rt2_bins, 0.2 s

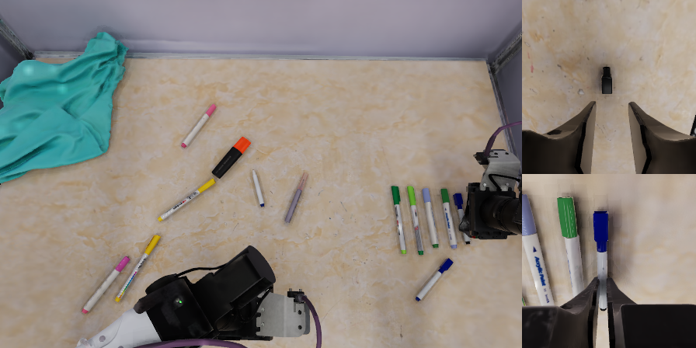R 339 -423 18, 38 2 -92, 2 -100 -2, 8. L 170 23 62, -1 -40 -91, -100 1 1, 31. Camera 163 -17 747, 36 1 -93, 1 -100 -1

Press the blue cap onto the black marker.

0 128 128 129 128 128 128 255 128 128 127 128 128 128 162
